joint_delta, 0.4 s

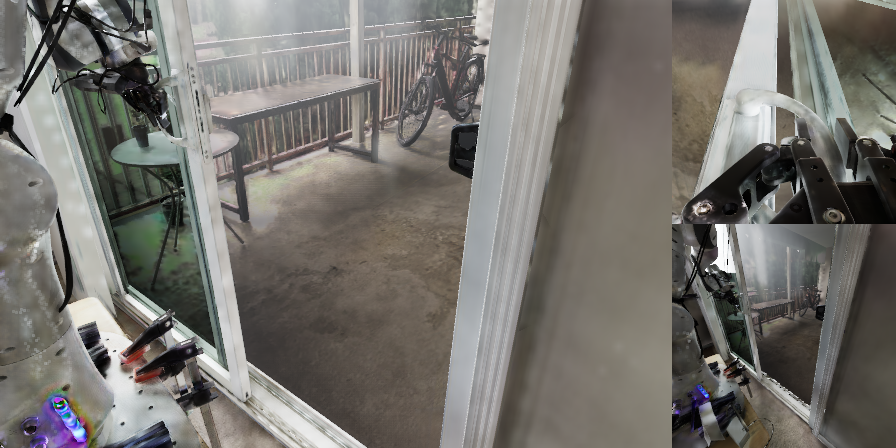R joints 15 20 44 -111 -42 138 65, 412 547 241, 37 14 -92, -35 94 1, 26. Camera 13 -566 508, 58 67 -46, 74 -67 -3

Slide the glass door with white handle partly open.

R428388499380567550451474
